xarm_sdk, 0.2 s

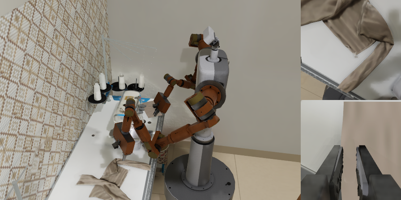R 311 -162 20, 43 22 -88, 45 -89 0, 8. L 425 454 212, 21 0 -98, 59 -80 13, 84. Camera 111 1553 1330, 11 -82 -56, -99 -14 0
right.set_servo_cartesian([310.7, -161.9, 20.3, -179.8, -28.6, 26.7])
right.set_gripper_position(84)
left.set_servo_cartesian([425.2, 453.5, 212.3, 172.5, -9.9, 38.0])
left.set_gripper_position(846)

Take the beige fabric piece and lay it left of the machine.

right.set_servo_cartesian([317.2, -158.7, 48.4, -179.8, -27.6, 30.1])
right.set_gripper_position(0)
left.set_servo_cartesian([427.6, 420.1, 230.9, 168.6, -8.5, 28.2])
left.set_gripper_position(775)
